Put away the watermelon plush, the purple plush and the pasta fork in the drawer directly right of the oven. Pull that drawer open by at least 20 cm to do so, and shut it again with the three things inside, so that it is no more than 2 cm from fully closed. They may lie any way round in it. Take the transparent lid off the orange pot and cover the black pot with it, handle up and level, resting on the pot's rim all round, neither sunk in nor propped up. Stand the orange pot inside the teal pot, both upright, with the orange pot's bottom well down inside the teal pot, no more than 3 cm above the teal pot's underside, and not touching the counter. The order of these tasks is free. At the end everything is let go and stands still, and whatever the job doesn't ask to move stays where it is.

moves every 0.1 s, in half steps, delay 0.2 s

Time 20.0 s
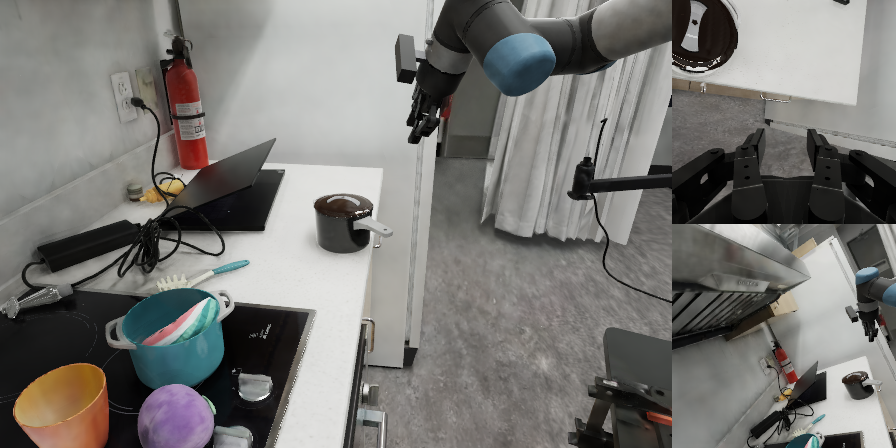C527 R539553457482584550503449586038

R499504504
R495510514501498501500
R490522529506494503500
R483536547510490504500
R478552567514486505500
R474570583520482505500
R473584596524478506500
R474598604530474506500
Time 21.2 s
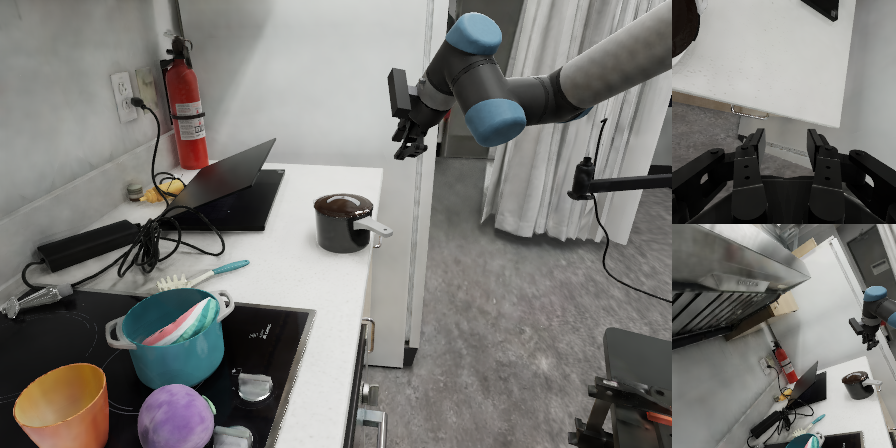C527 R534568475470574561494435576038

R500640576550468500500
R506642561551468498500
R513642545554468495500
R518640528552468494500
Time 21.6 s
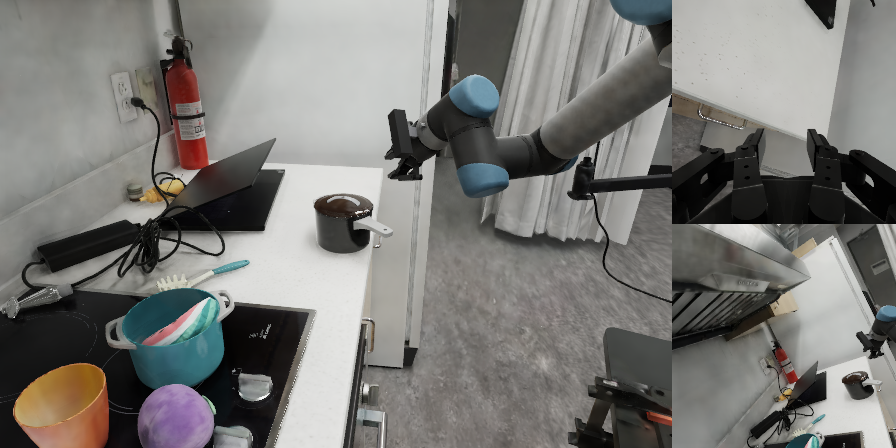C527 R533584486461561569485422560038

R523638511554470493500
R527632495552472491500
R529622481551476490500
R530612468549478489500
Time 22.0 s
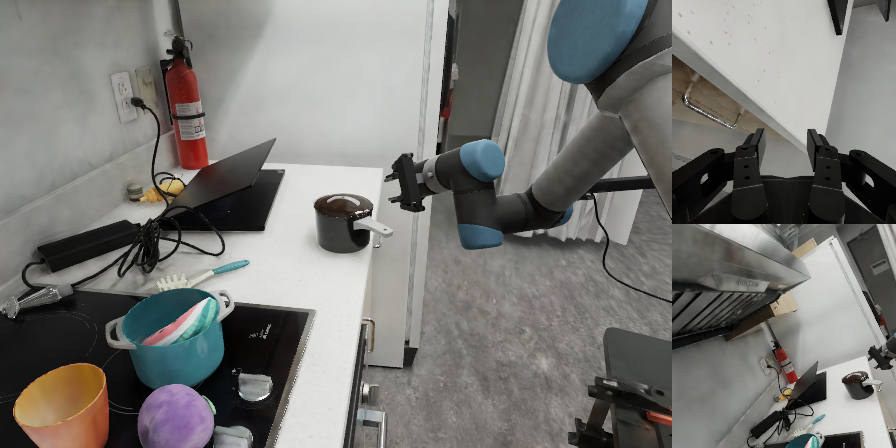C527 R535600489453546575477411539038

R528602461545480490500
R527590457541484489500
R524576457534486490500
R520562461527490492500
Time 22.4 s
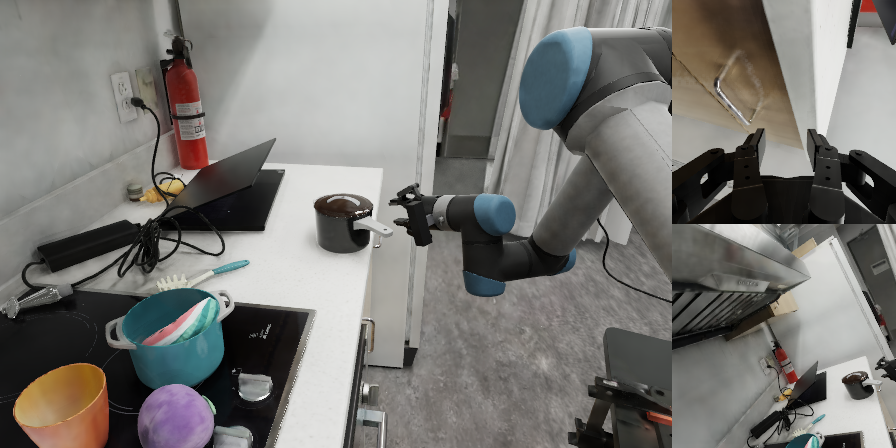C527 R538613486447532579470406519038

R515546470520492494500
R511532480513496495500
R507522487507498498500
R504516493
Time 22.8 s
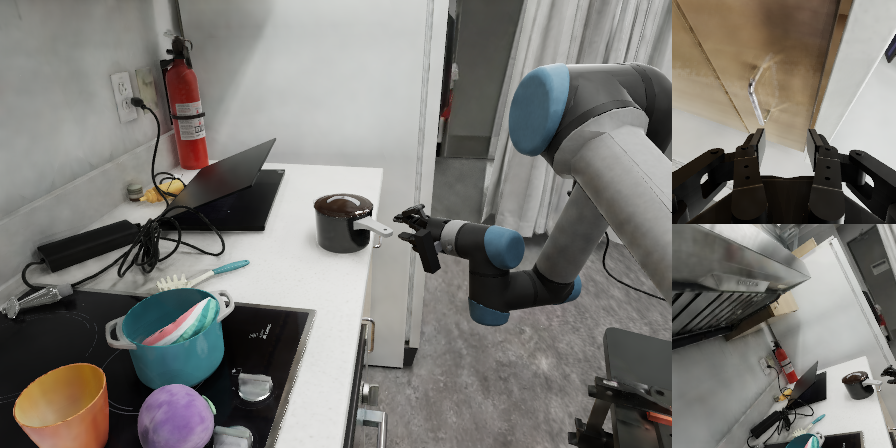C527 R541619482445525580467406507038

R501512496
R500510497
R500506500
hold
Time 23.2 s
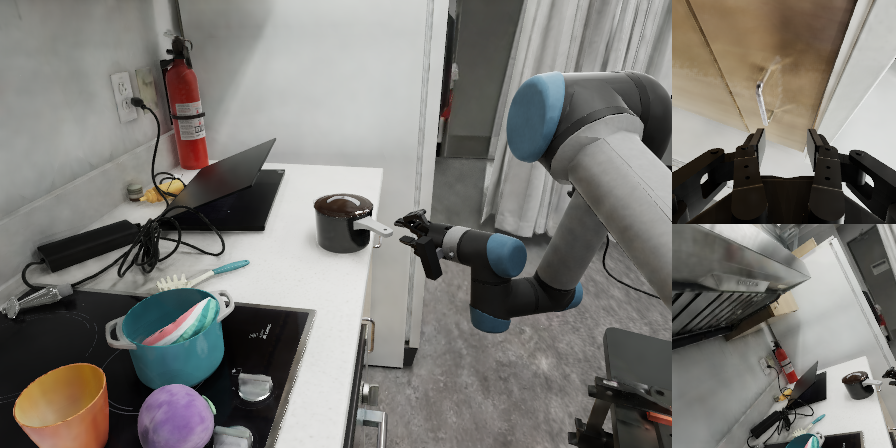C527 R541620481445524580466406505038

hold
hold
hold
hold
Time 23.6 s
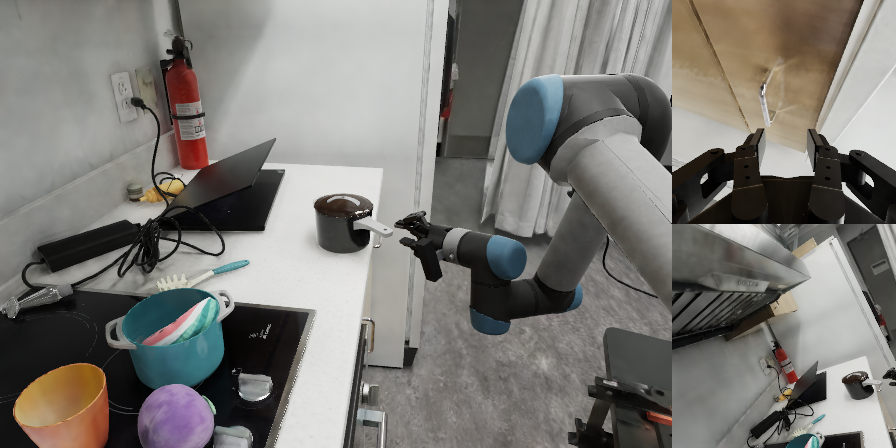C527 R541621481445524580466406505038

R493506510
R480526536
R460550566
R442570591
R431578600
R436570586
R452550560
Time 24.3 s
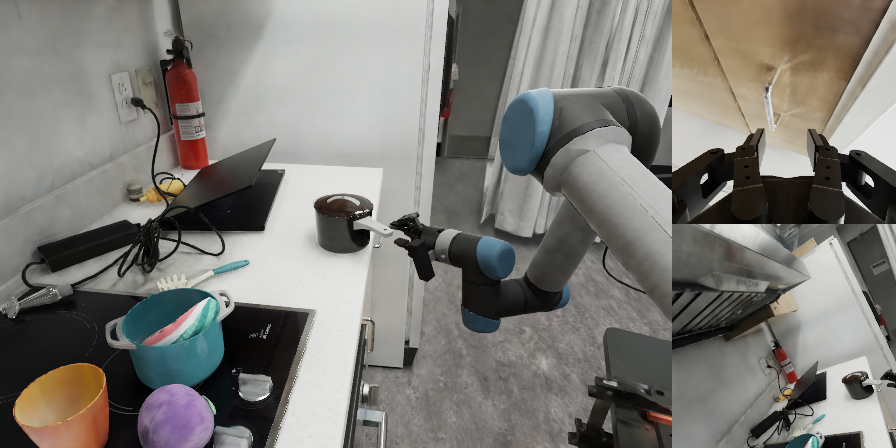C527 R537627490445524580466406505038

R469532534
R482518516
R489510506
R493506502
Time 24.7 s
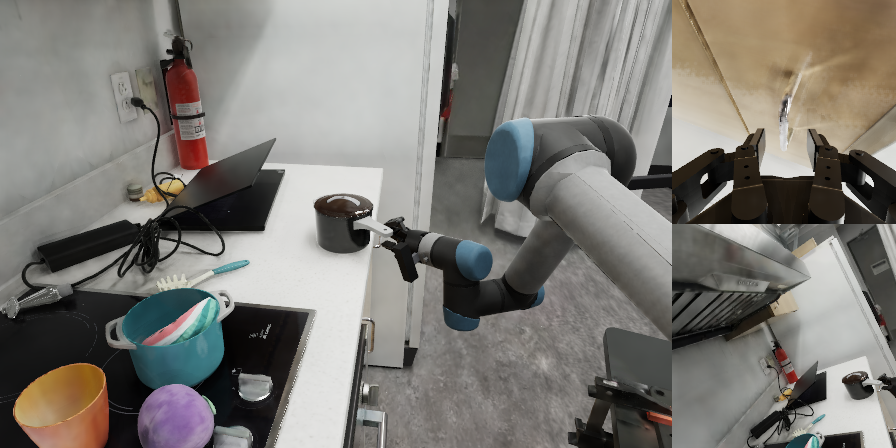C527 R532632497445524580466406505038

R493504499
R494502497
R497500497
hold
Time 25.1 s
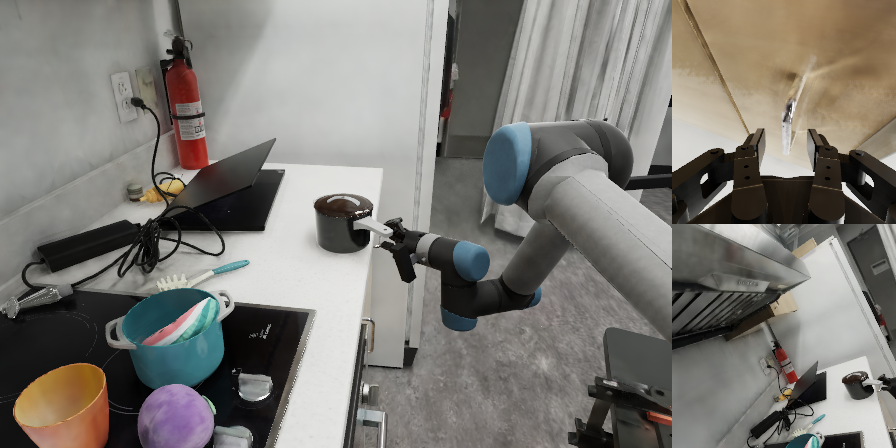C527 R531633497445524580466406505038

hold
hold
hold
R501498499500500500462
R500498500500500500462
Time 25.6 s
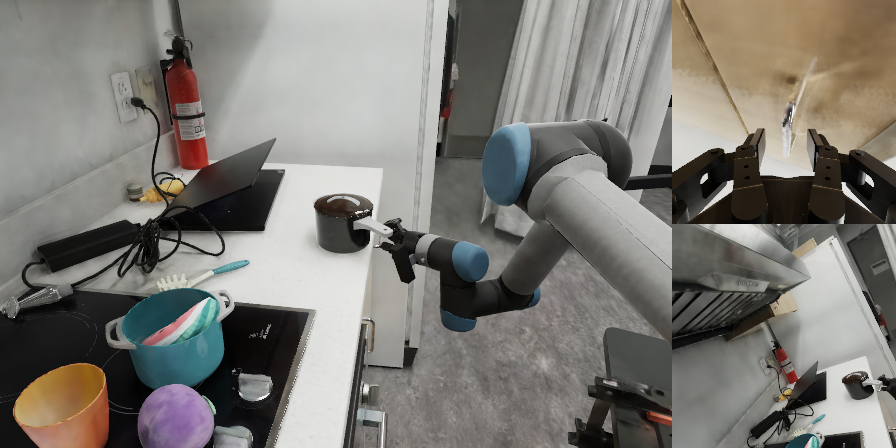C527 R531633497445524580466406505038

R501498501500500500462
hold
R500496503501500499478
R501498501500500500492
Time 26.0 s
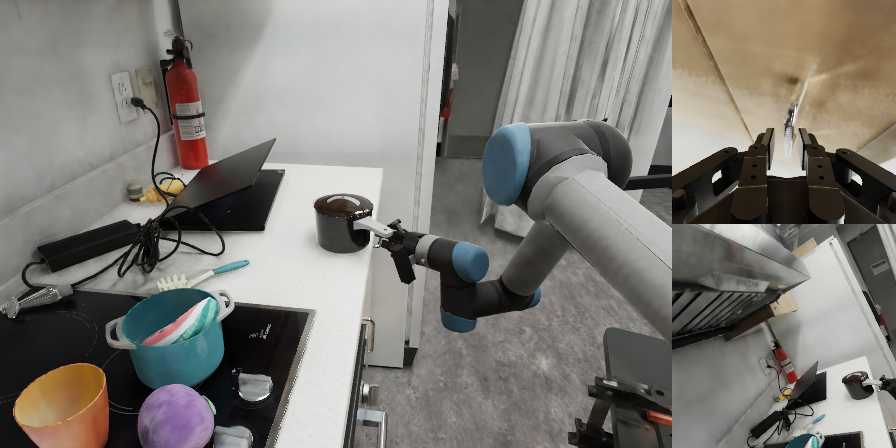C527 R530633497445524580467406505008

R500496500500500500492
R500496500500500500492
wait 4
R511496500
R523496496
R534496496
R542496493
R547496494
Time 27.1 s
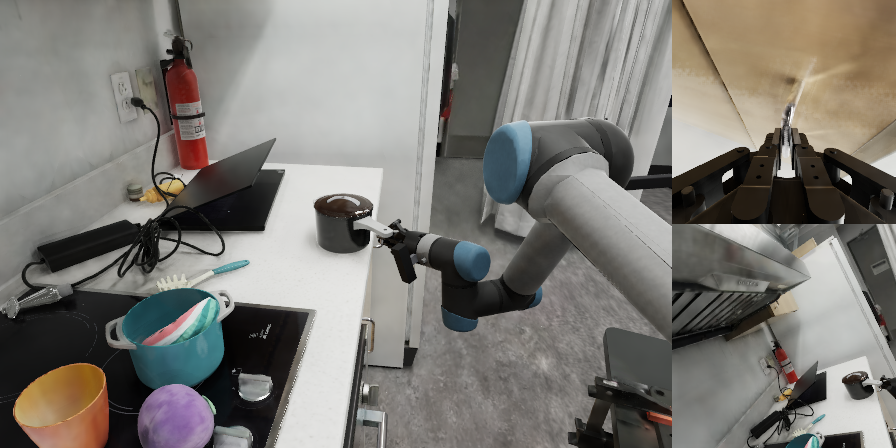C527 R532633496445525580466406506008

R548496493
R548496493
R544496494
R544496494
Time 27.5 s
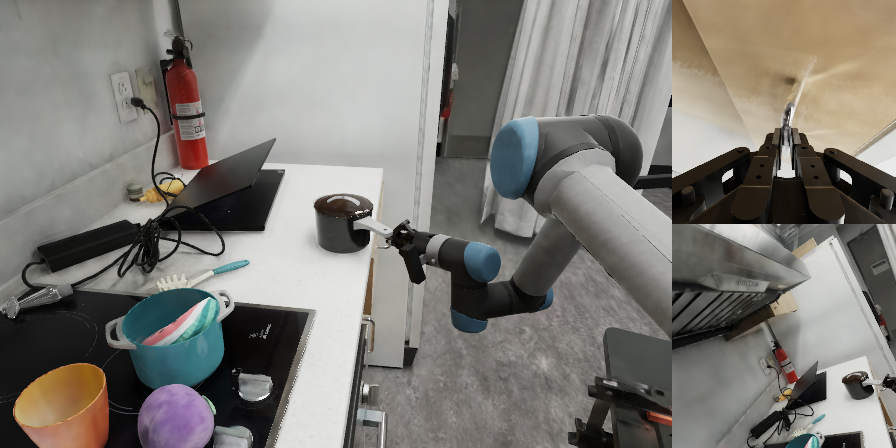C527 R538633496445525580467406506008

R544496494
R545496493
R548496493
R548496493
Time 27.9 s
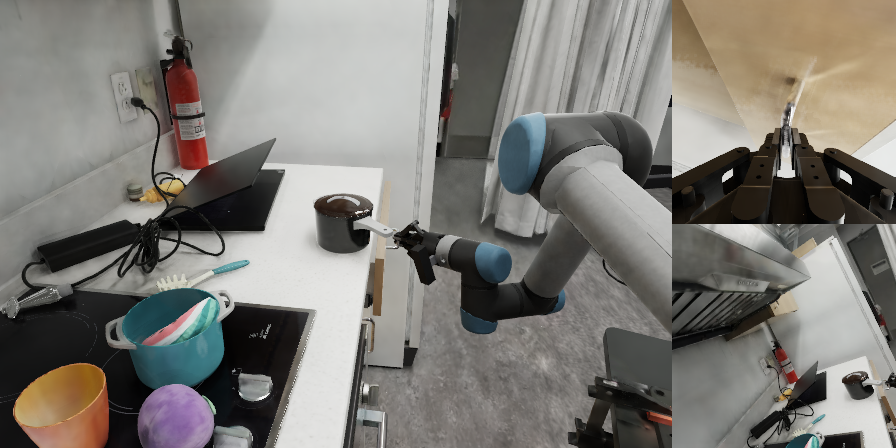C527 R543633495445525580467406506008

R551496493
R551496493
R544496494
R544496494
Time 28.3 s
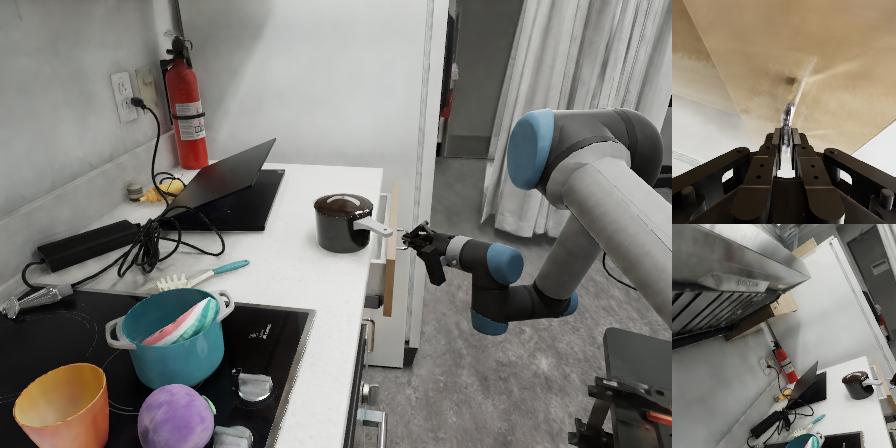C527 R549633494445525580467406506008

R544496494
R545496493
R548496493
R548496493
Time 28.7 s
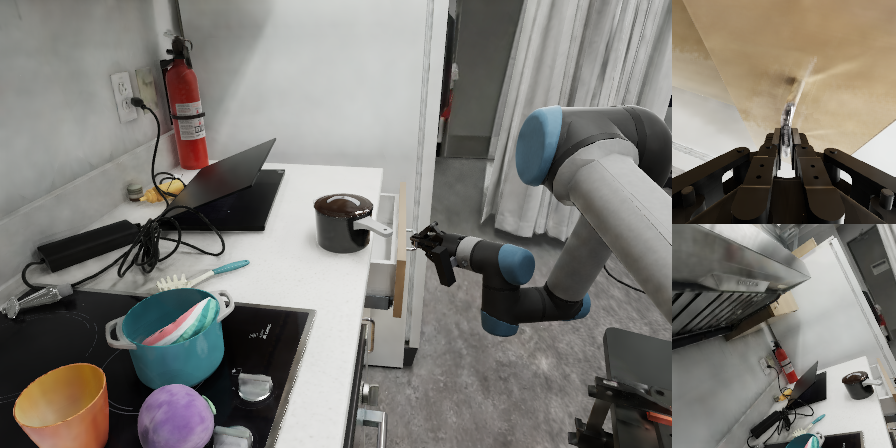C527 R554633493445525580467406506008

R551496493
R551496493
R544496494
R544496494
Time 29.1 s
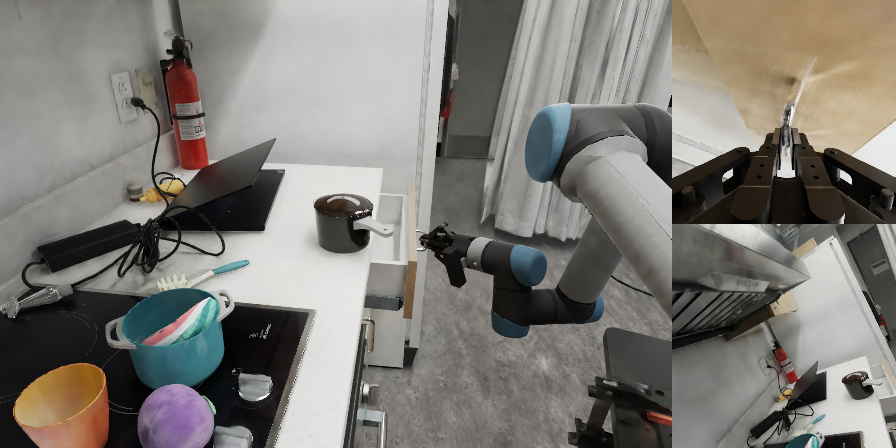C527 R560633492445525580467406506008

R544496494
R545496493
R548496493
R551496493
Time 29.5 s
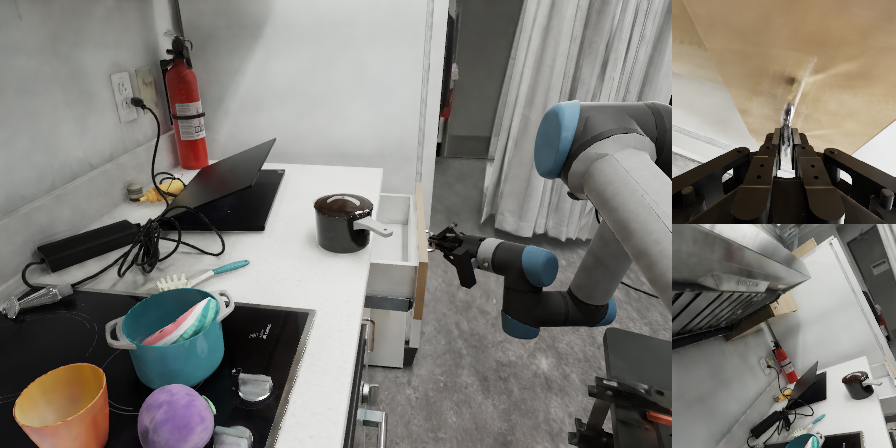C527 R565633492445525580467406506008

R551496493
R548496493
R544496494
R541496494
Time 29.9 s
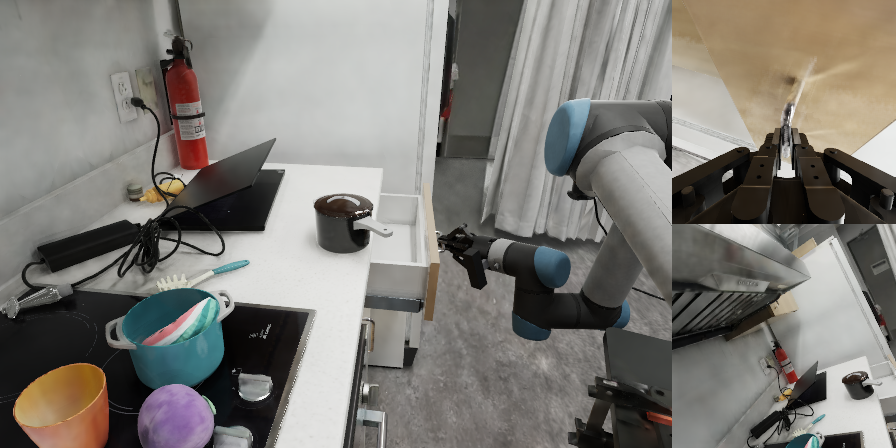C527 R571633491445525580467406506008

R538496495
R535496495
R532496495
R531496496
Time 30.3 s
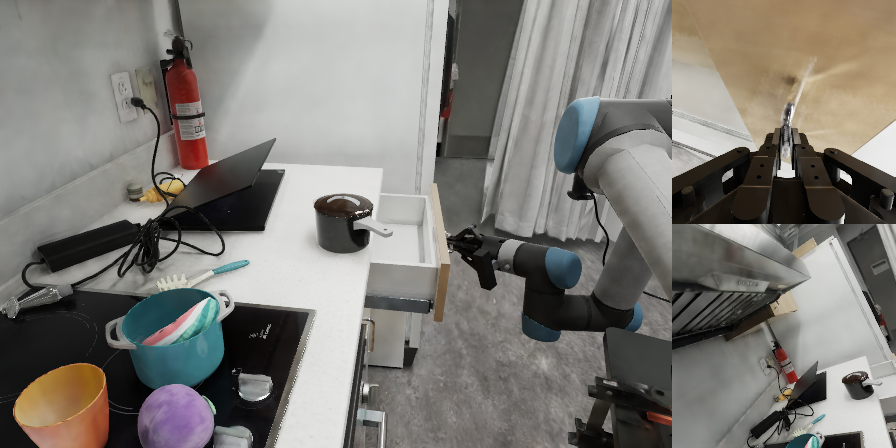C527 R576633490445525580467406506008

R528496496
R525496496
R523496496
R520496497
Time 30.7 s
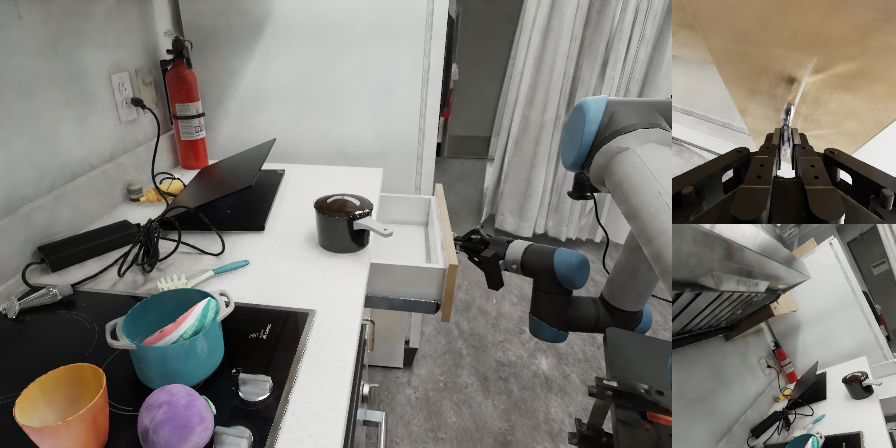C527 R579633490445525580467406506008

R518496498
R517496497
R516496498
R514496497
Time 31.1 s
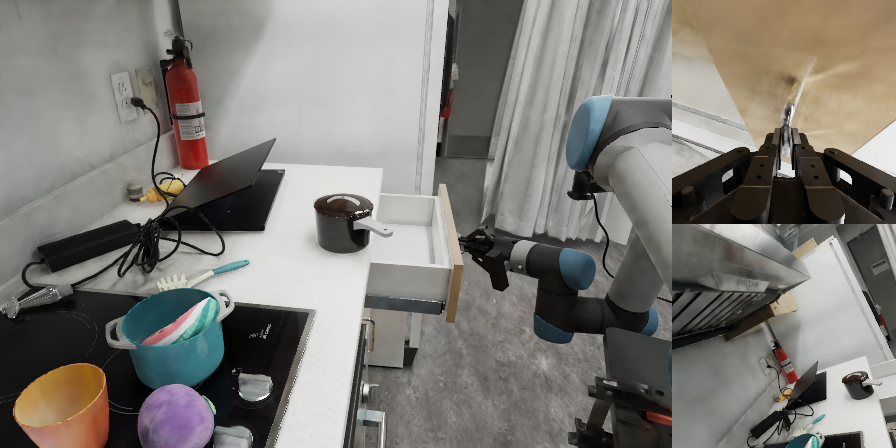C527 R582633489445525580467406506008

R513496498
R510496498
R510496498
R510496498
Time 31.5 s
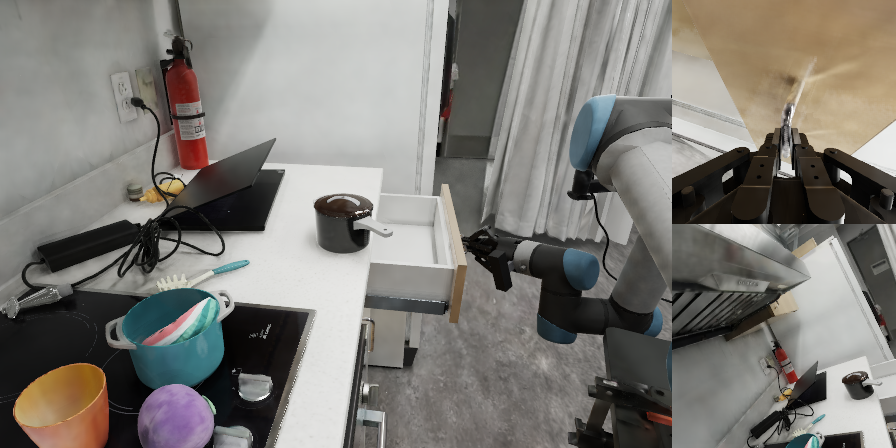C527 R583633489445525580467406506008

R510496498
R510496498
R510496498
R508496500
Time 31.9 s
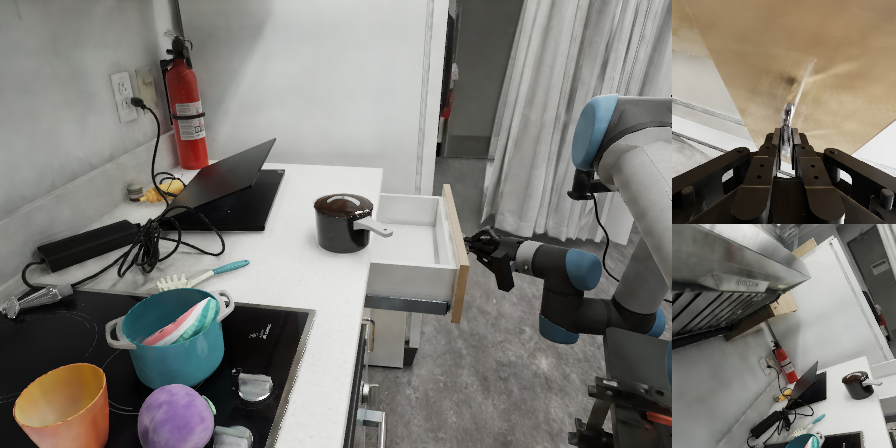C527 R584633489445525580467406506008

R508496500
R508496500
R510496498
R507496498
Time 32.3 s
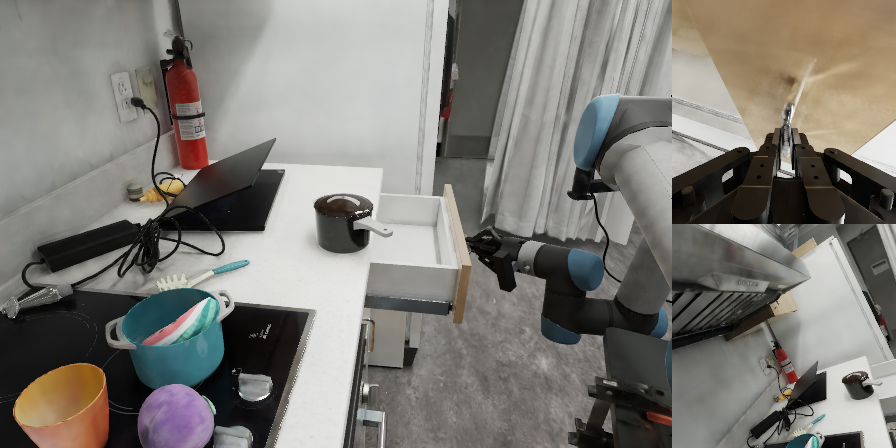C527 R585633489445525580467406506008

R506496500
R504496498
R503496500
R503496500
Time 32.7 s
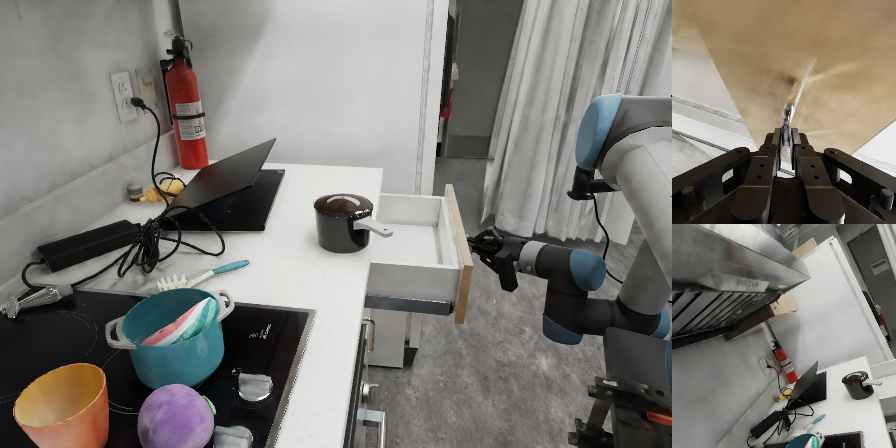C527 R586633489445525580467406506008

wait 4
R500496500501498499540
R500496500501498499540
R500496500501498499540
R500496500501498499540
R501496501501500499540
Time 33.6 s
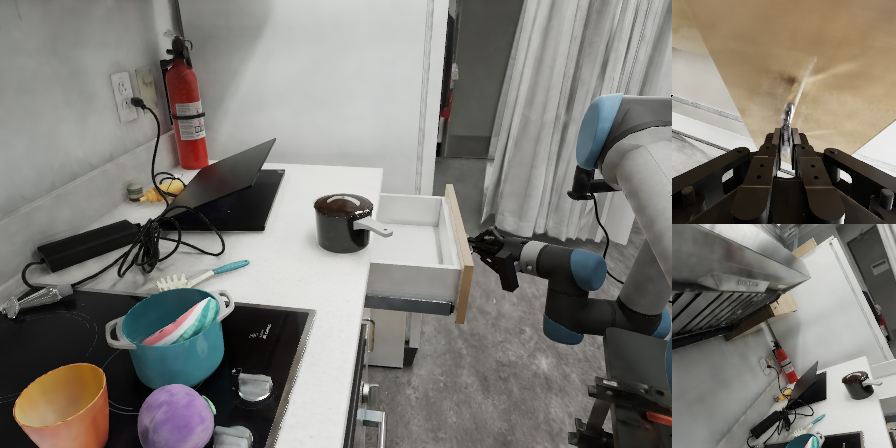C527 R586633488445525580466406506021

R501498501500500500525
R501498501500500500513
R501500501500500500513
hold
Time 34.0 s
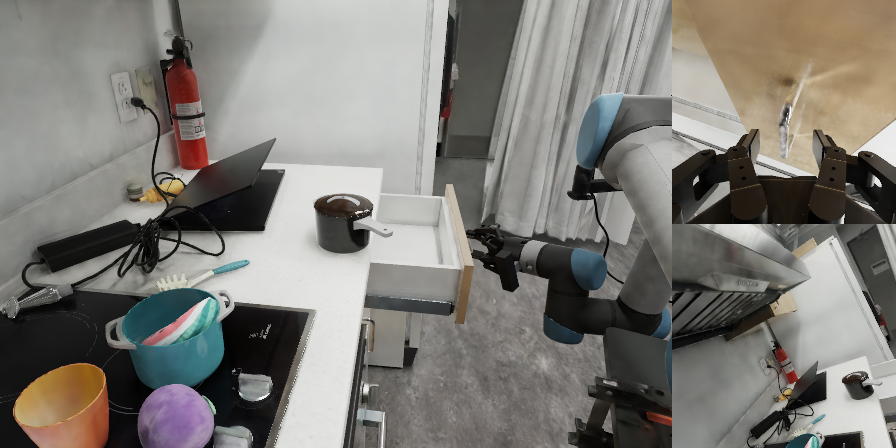C527 R586632488444525579466406505061

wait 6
R523480519510512504500
R545458540519524506500
R545428542517534505500
R538406538513540504500
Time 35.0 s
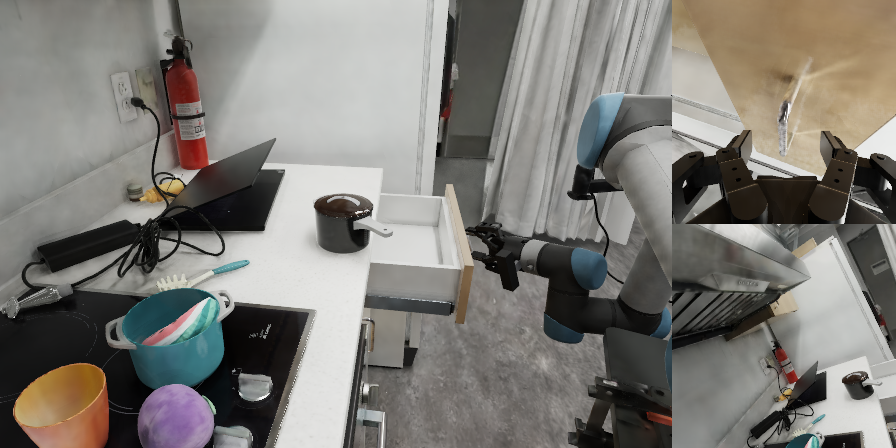C527 R587631490446523581467406504061

R503384514497538500500
R467366491484534496500
R441356472473530494500
R424350459467526491500
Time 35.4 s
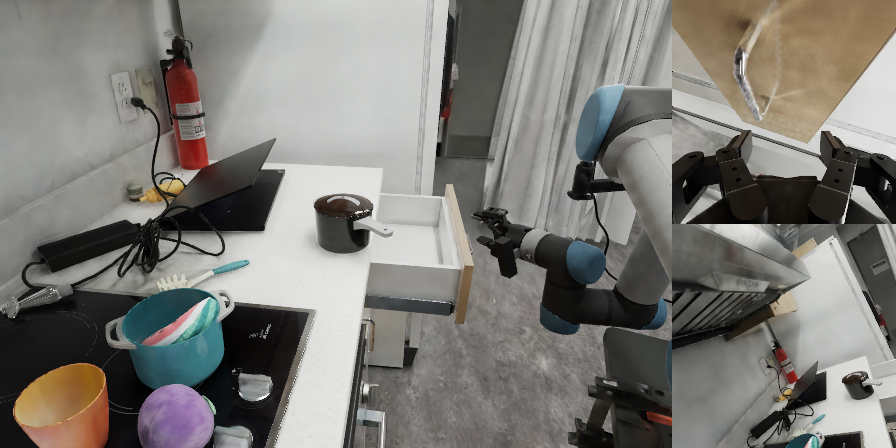C527 R591620494459519589468405506061

R415350450463524490500
R431386457471518492500
R431386454469518493500
R429384453469518493500
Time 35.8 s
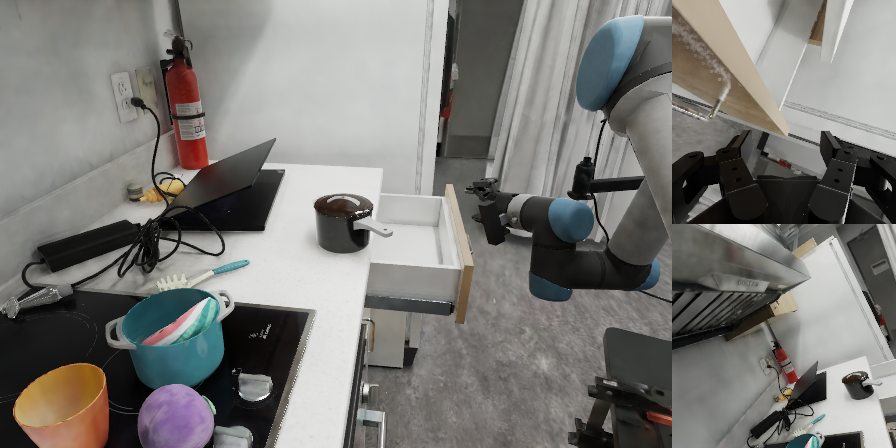C527 R582602490470533590467408522061

R421372450466520493500
R416360446463522490500
R412354445462524491500
R431386454470518491500
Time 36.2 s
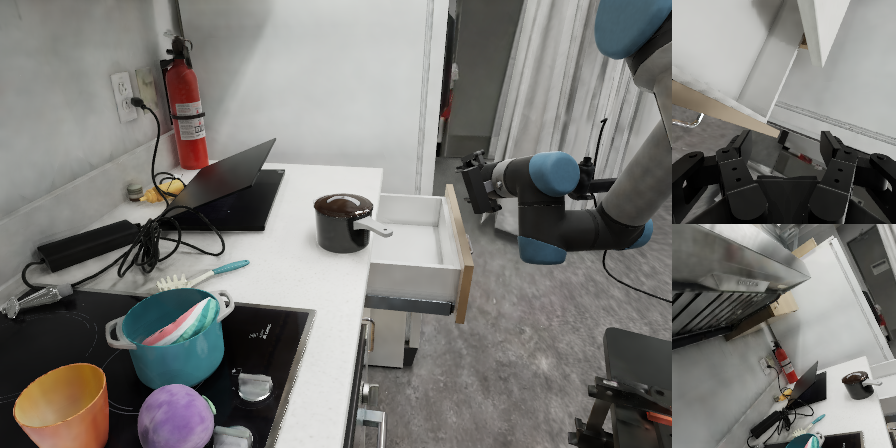C527 R574588486478545587466413537061

R431384454470518491500
R429380453470520491500
R422368452467522491500
R416356449464522491500
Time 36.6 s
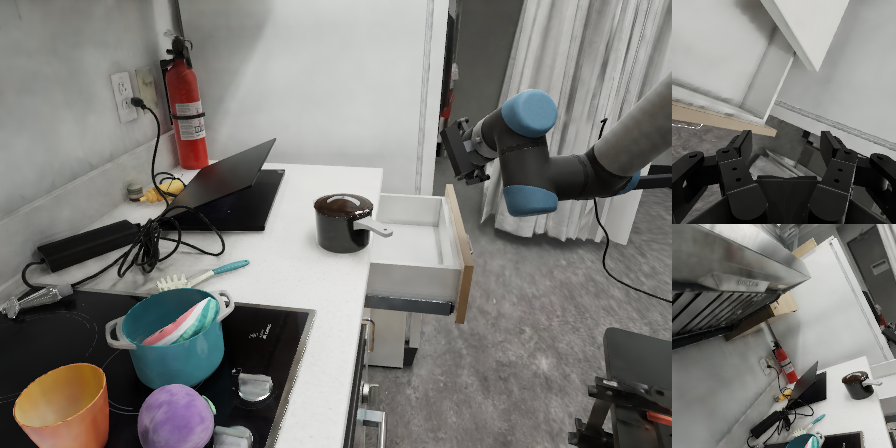C527 R565573481487557581467421551061

R434386457473518494500
R454418468480512495500
R472450477489506498500
R484474488496504499500
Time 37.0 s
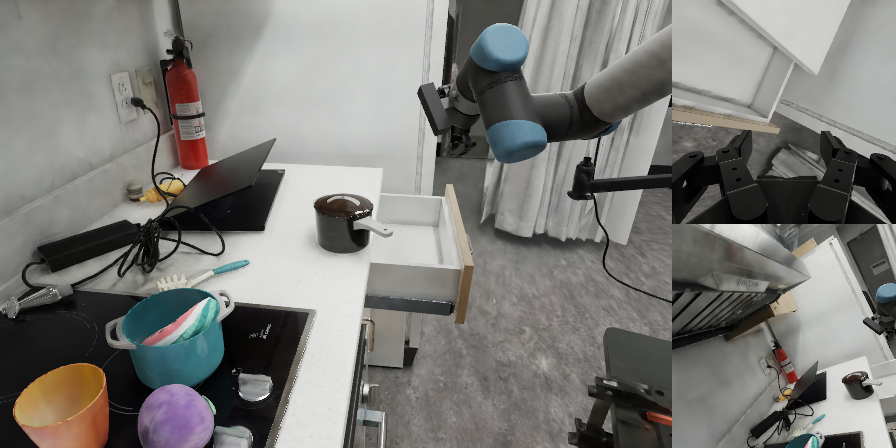C527 R557559476496568573469429564061

R491486492
R493492496
R497496497
hold
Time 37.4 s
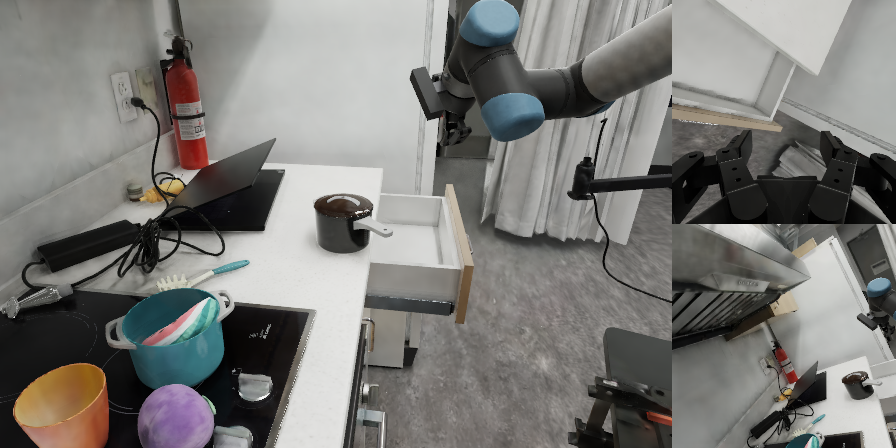C527 R555555474498570572470431566061

hold
hold
hold
hold
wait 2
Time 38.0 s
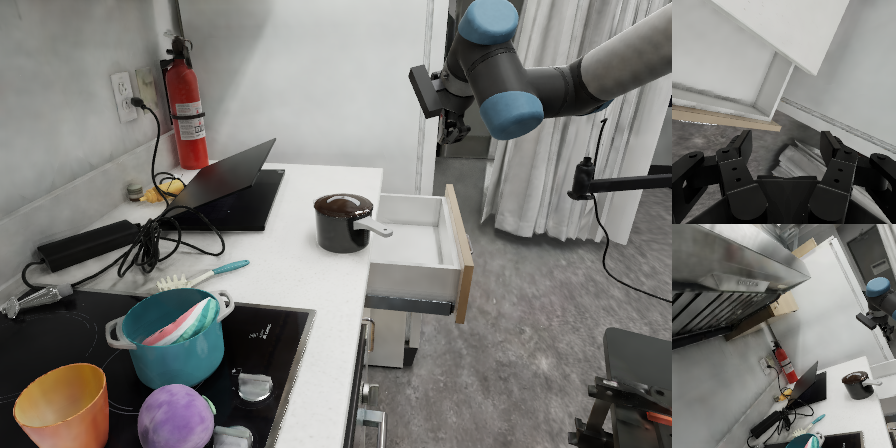C527 R555555474498569572470431566061

hold
R491506497496498502500
R462512491492498506500
R419522479483496512500
R363532459475496518500
R308544433464494524500
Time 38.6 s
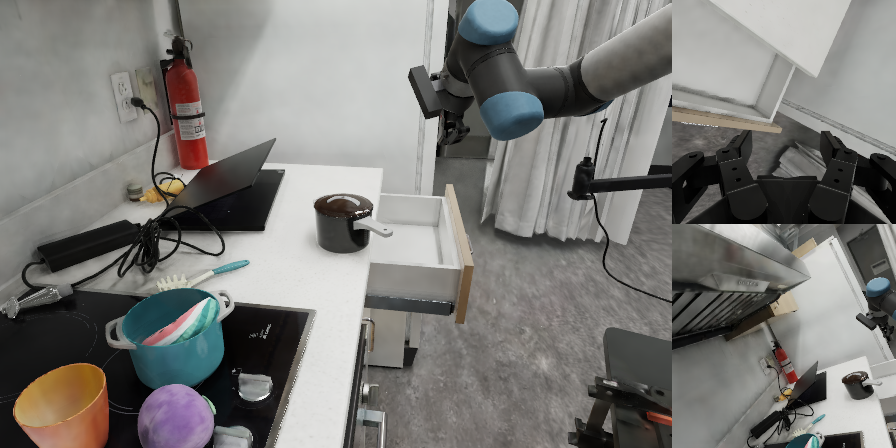C527 R553556473496571571471432567061

R260554399453496527500
R302544410460496523500
R277550378450498521500
R259552342443502520500
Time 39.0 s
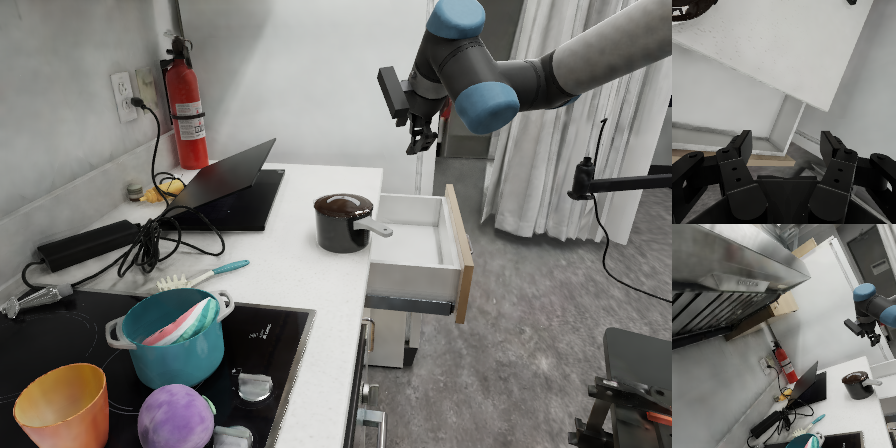C527 R530561465487580559475440576061

R303542365454502514500
R282546323445504512500
R340534361458504507500
R317538315449506504500
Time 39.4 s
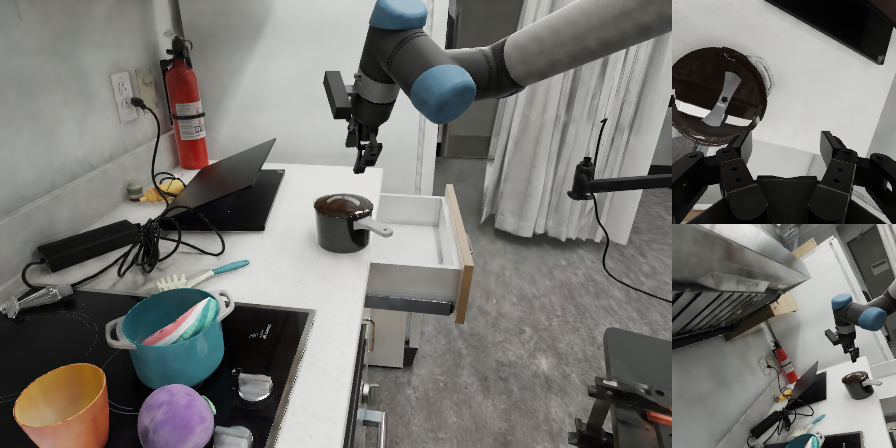C527 R505566449481589542480455587061

R304538267441510499500
R342530303452510499500
R335530261446512493500
R382520318460510493500
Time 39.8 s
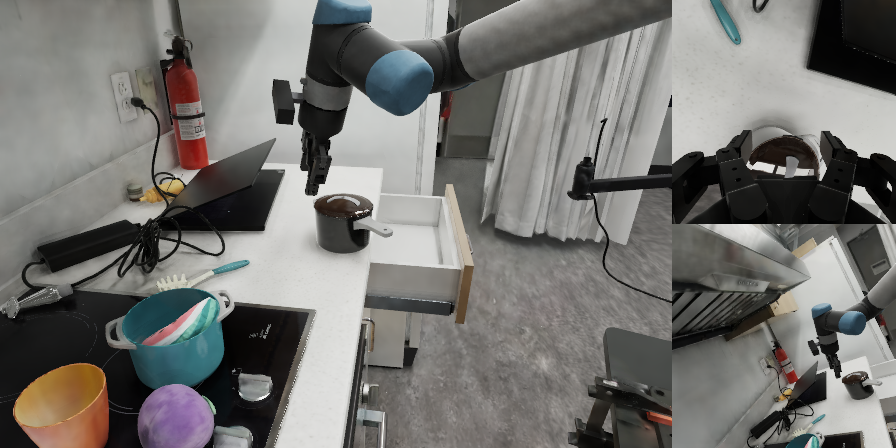C527 R483571427480595522483474595061

R377520280454512487500
R380518248451516482500
R407514292460512484500
R412510269460514479500
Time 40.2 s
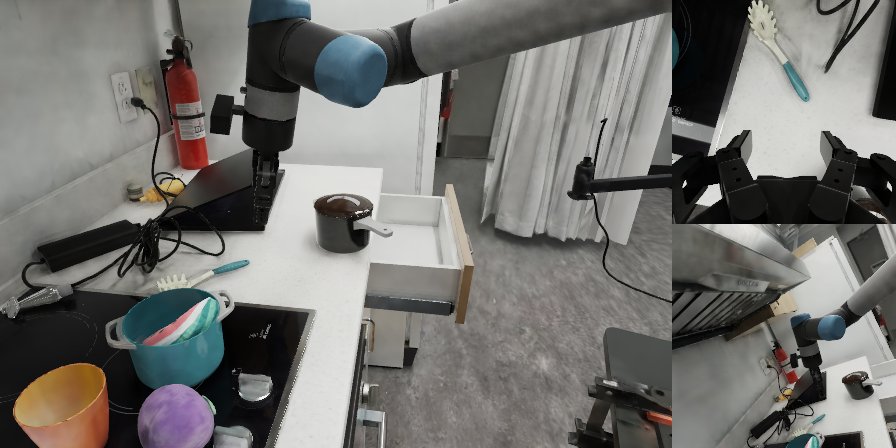C527 R468573402484599505487493599061

R426506269462516476500
R436504270464516474500
R449502291469514474500
R465500336477510478500
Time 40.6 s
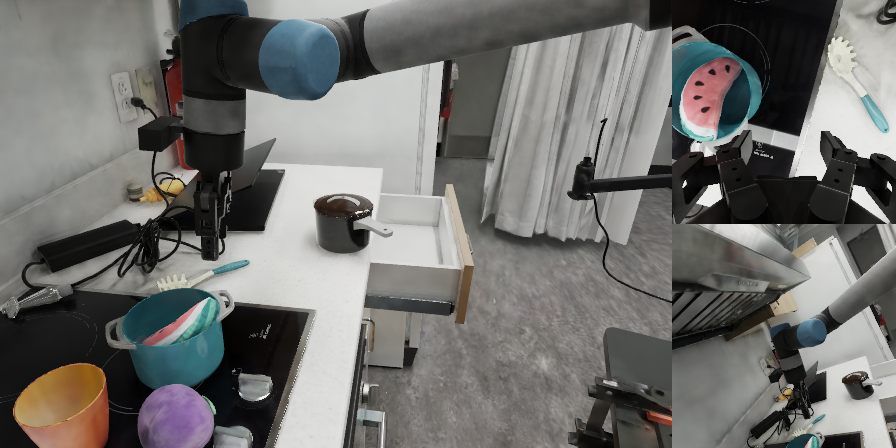C527 R457574375492599489493511599061

R478500389484508485500
R488500434491504492500
R492502465496502496500
R495502482
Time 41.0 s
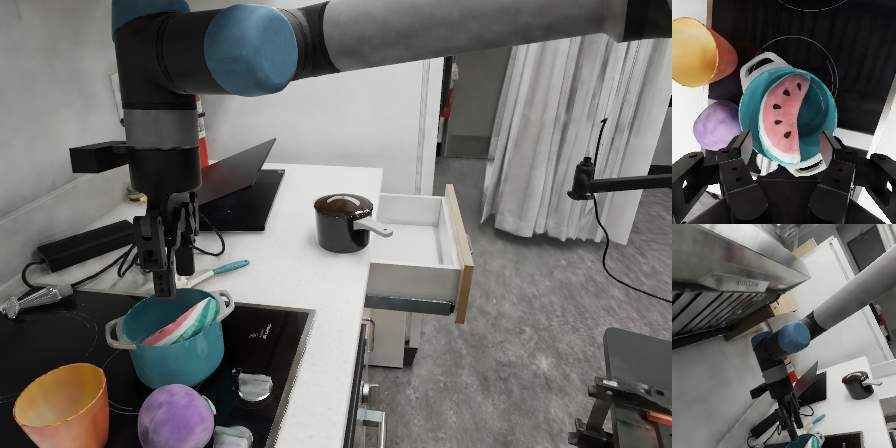C527 R453574357499598480499520598061

R495502490
R497502494
R498502496
hold
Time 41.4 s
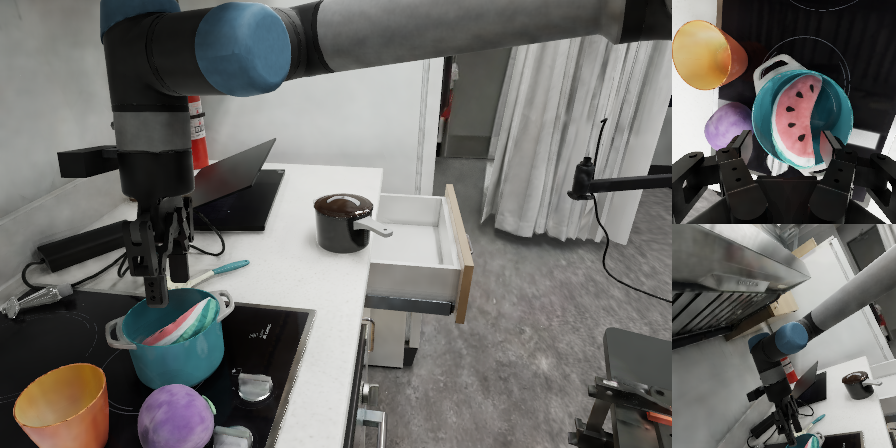C527 R453574355500598479499521598061

hold
hold
hold
hold
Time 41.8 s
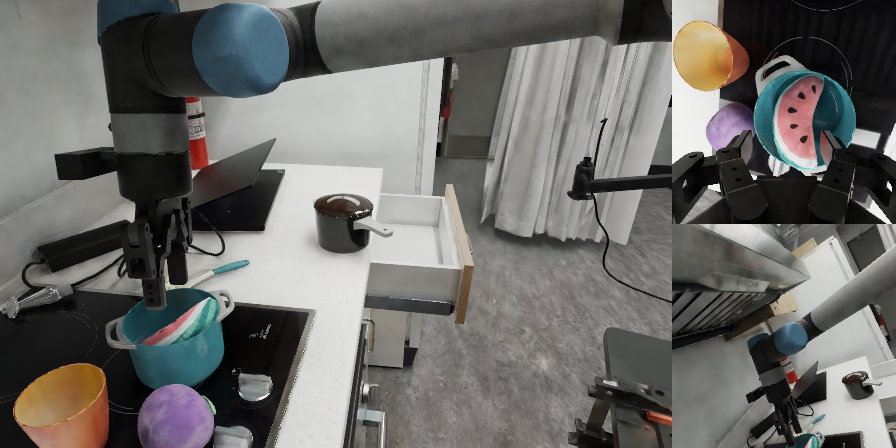C527 R453574354500598479499521598061

R500530503
R500586503
R500614503
R501602501
R501576501
R504544501
R504524501
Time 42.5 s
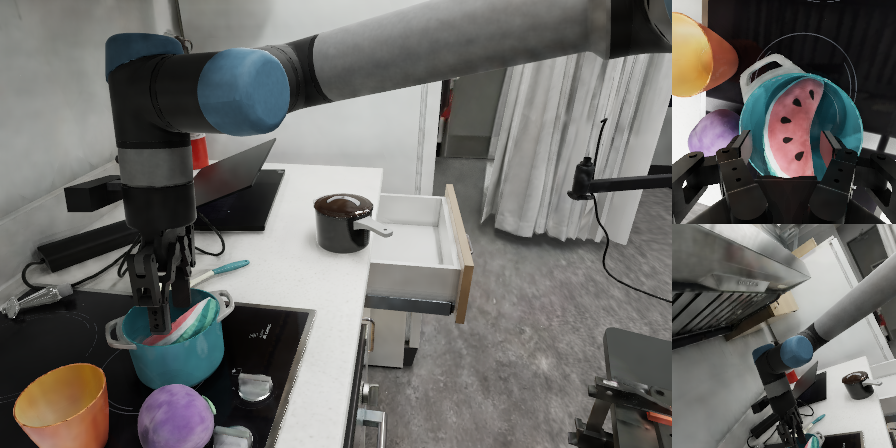C527 R452586354500598479499521598061

R504514501
R501508501
R501506501
hold
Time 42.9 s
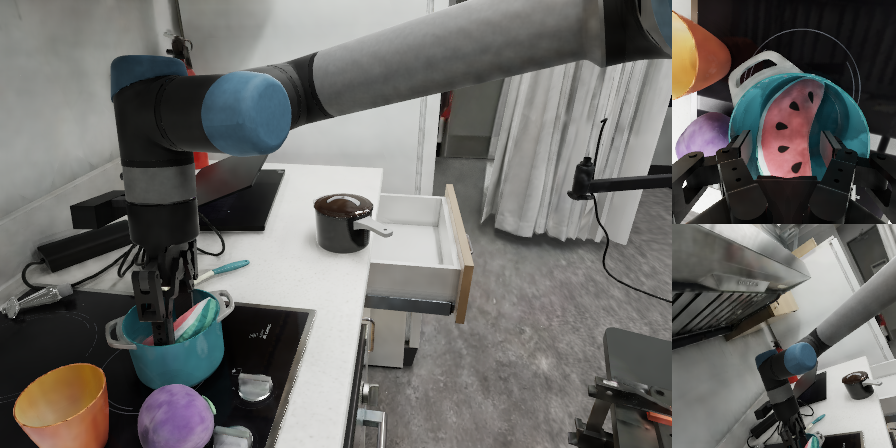C527 R453588354500598479499521598061

hold
hold
hold
hold
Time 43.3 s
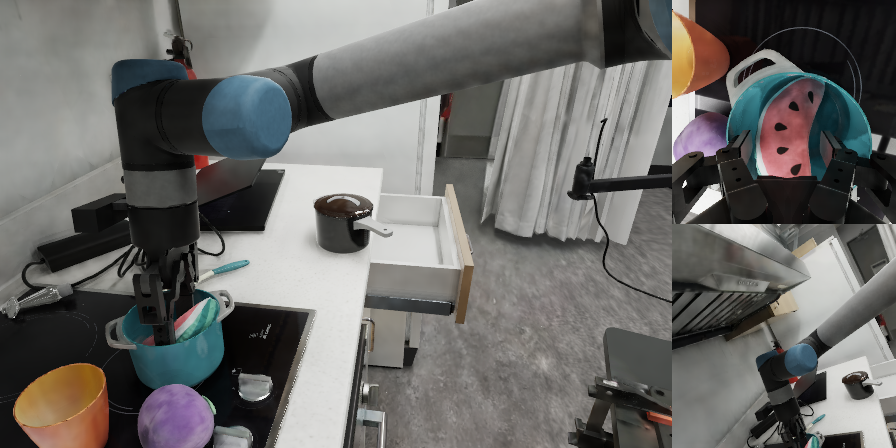C527 R453589354500598479499521598061

R501498501500498500460
R500498500500498500460
R500498500500498500460
hold
R500498500500500500460
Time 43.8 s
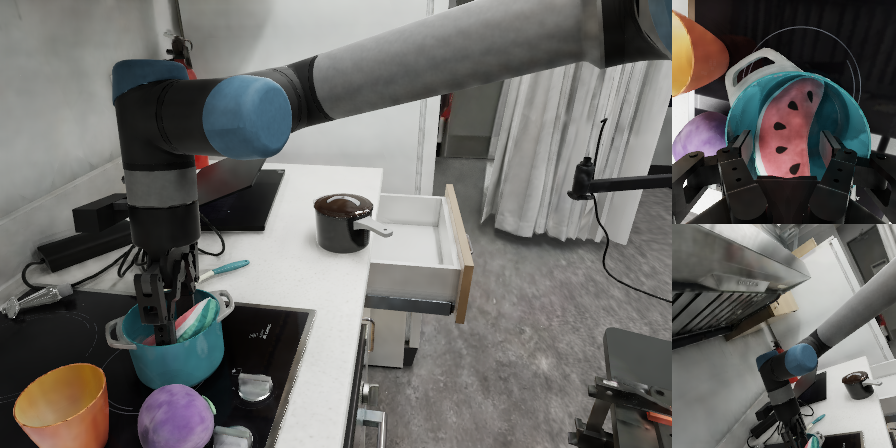C527 R453589355500598479499521598048

R500498500500500500460
R500498500500500500460
hold
hold
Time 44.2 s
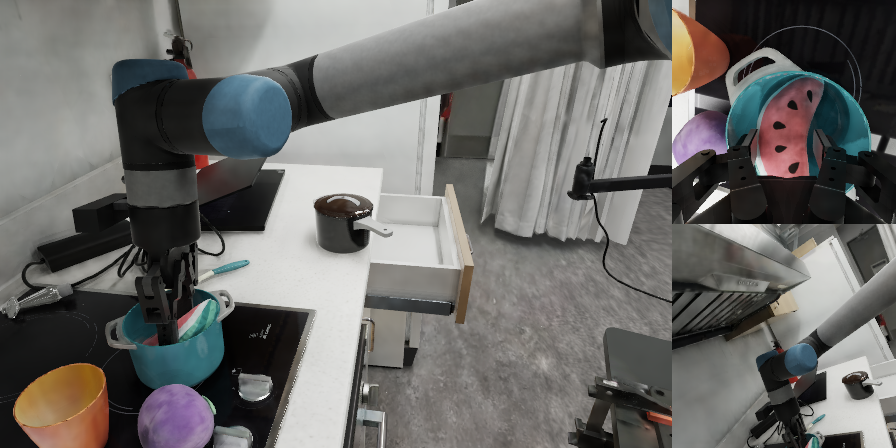C527 R453589355500598479498521598048

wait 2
R499458501
R499418501
R507382507
R516356515497500503490
R541358535490496507490
R561368555485494513490
R582382571478490518490
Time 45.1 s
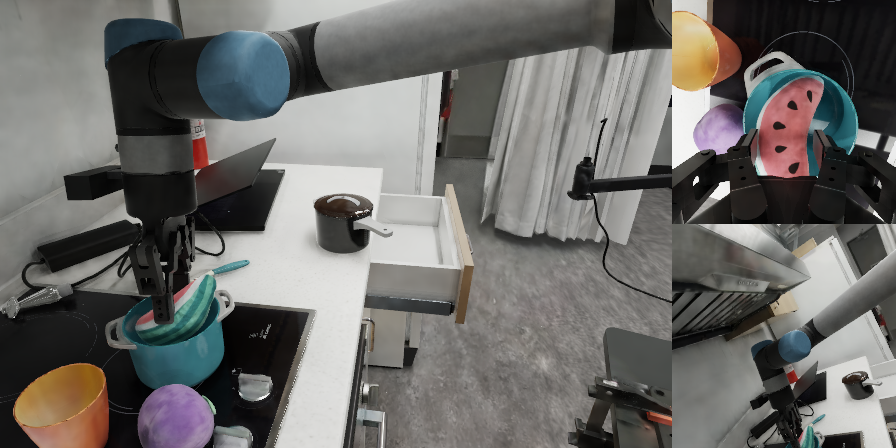C527 R454576356500598478498522598048

R593392582475488521490
R577420564481490518490
R555446543486494512490
R533468523493496507490
